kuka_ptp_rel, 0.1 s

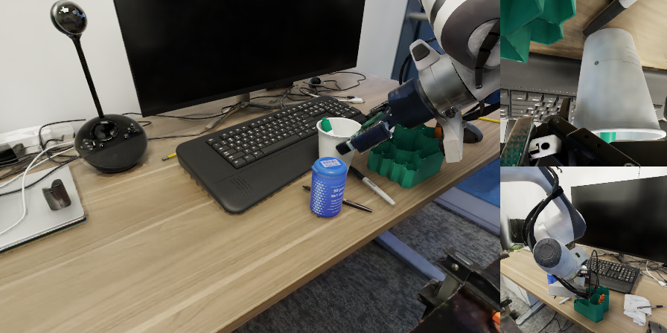R joints 17 37 -17 -121 130 146 -147, 631 41 82, 63 36 -68, -50 87 0, 89. Camera 252 455 368, 75 -39 -54, -48 -87 -4

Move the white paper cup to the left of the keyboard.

PTP_REL {A1 0.02, A2 0.05, A3 -0.01, A4 0.01, A5 0.04, A6 -0.02, A7 -0.03}
